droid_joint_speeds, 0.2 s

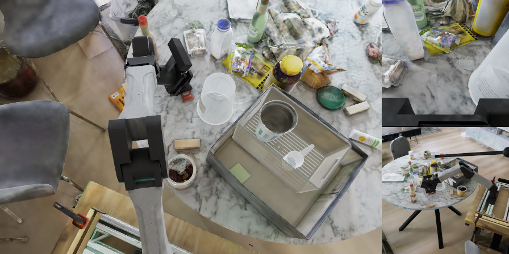R joints 29 146 119 -42 53 63, 528 170 12, 59 -58 -56, -70 -72 1, 32. Camera 143 -5 749, 32 14 -94, 39 -92 0

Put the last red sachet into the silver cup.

[0.04, 0.01, 0.03, -0.08, 0.00, 0.08, 0.57]
